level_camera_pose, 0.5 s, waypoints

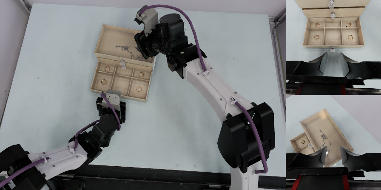R -1 630 383, -62 51 60, 69 -1 73, 50. L -104 726 179, 17 44 88, 98 1 -19, 50. Camera 753, 0 96 28, 100 0 0
R500657346438551560569499573050 L474681295517544588598501481050

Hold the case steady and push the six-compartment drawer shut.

R500665344441558556569501573050 L476681305518544588598501480050
